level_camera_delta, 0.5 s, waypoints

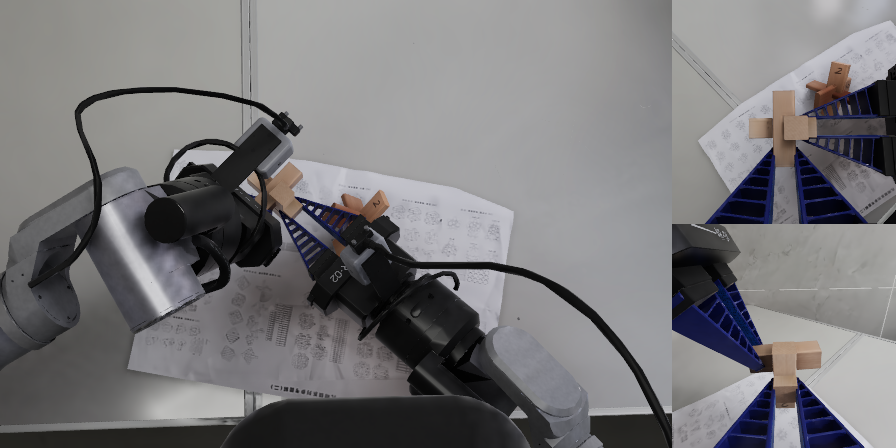R -48 1008 222, -74 10 66, 67 6 74, 19. L -81 988 221, 32 88 35, 75 -1 -67, 19. Camera 1129, 0 98 20, 100 0 0

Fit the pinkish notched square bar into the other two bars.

R499500499505500496481 L499501499500500500481
